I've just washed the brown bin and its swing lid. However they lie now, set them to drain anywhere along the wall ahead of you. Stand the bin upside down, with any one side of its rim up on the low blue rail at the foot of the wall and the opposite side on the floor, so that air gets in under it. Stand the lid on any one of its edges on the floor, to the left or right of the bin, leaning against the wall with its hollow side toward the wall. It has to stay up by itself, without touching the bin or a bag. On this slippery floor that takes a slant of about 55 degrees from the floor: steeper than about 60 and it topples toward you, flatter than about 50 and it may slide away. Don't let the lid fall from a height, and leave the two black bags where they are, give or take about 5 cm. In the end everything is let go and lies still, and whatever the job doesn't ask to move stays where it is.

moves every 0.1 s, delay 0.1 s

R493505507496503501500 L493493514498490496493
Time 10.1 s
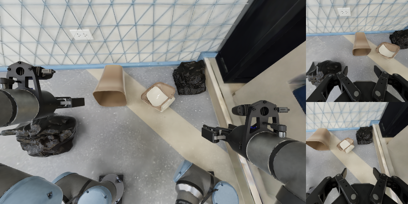C566 R555604276498589545600501502087 L424604300499589546600500502087

R487511514493507501500 L487486529495480492493
R477519525487512503500 L480478545493469488485
R468527535483517503500 L475473556491462485485
R457535545477522504494 L472472562489458484482
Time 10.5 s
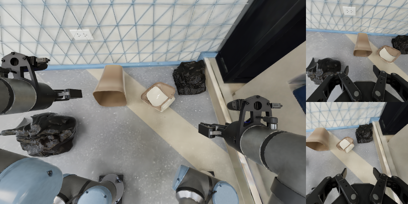C566 R553606278499592540600503497087 L421601305498590543599495516082

R448540554474526505494 L471473565488456483484
R442545559470529505491 L471482564486456483484
R438548562469530505490 L471490563484457483486
R436550564467531505492 L473504560482459483487
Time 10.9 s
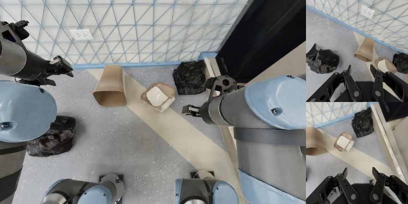C566 R542614291500598520597505476082 L415595320497595532585486550066

R436550564467532506494 L474516557479461483490
R435551564466532506493 L476533553476464483492
R435551565466532506494 L477545550474467483494
R435550565466532506493 L479561546471470483500
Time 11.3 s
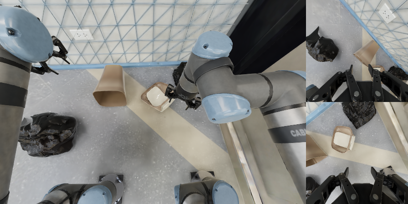C566 R527626306496600493587500451076 L409598334503599515562486577055

R435550565466532506494 L481572543470472482500
R435550565466532506493 L482582540468474482500
R436550565466532507494 L483589539467475481500
R436550566466532507493 L484593538466476481500
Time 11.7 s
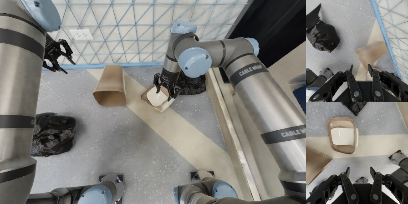C566 R512638322485593467571487431070 L404614345516598493540500592053

R436549566466532507494 L484595537466477480500
R436549567466533507493 L484596537466477480500
R436549567465533506494 L484596537466477480500
R436549567465533506494 L484596537466477480500
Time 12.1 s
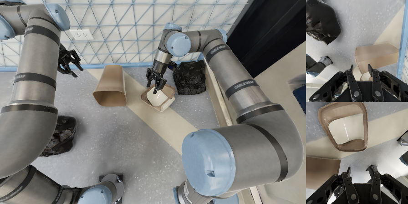C566 R496649338468580449553470420064 L401636354535589471524522595053

R436549568465532506495 L484597537466477480500
R437549568466532507493 L488594535468479482500
R437549568466532507494 L492592533470480483500
R439550564468530506494 L502587526476484486500
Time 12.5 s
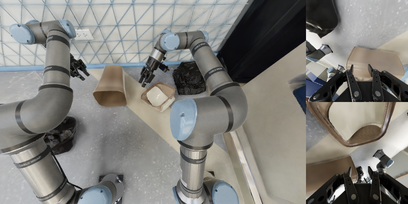C566 R481661355449561439533449421058 L397659364555571456512545588053

R440551559471528506494 L510581521481487489500
R445554547476522504500 L516568514487492493500
R448555535482517503500 L519556509492495496500
R456551522488511502500 L515538505496497498500
